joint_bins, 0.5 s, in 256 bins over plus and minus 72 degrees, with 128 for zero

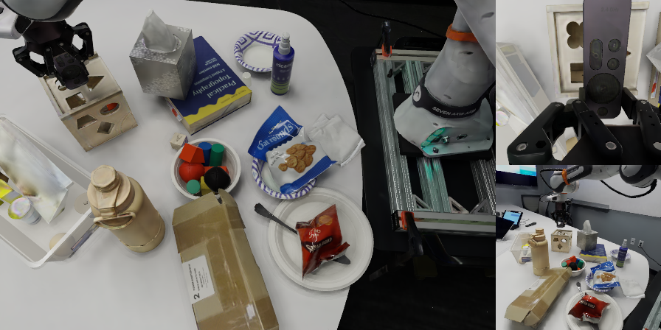R joints 1 49 4 -60 -2 109 -122, 770 44 208, 0 0 -100, -81 -58 0, 47. Camera 384 514 776, 3 -46 -89, -100 -7 1

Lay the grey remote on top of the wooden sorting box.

128 131 128 127 128 132 127 19
